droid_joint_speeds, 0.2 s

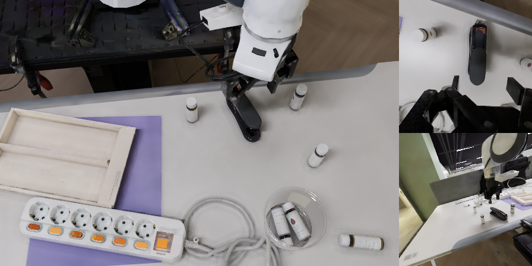R joints 35 10 -1 -150 0 161 18, 361 236 125, 0 -1 -100, -26 97 -1, 75. Camera 763 73 788, -45 6 -89, 14 99 0

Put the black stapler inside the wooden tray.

[0.01, 0.01, -0.01, 0.03, -0.04, -0.05, 0.05, 0.16]
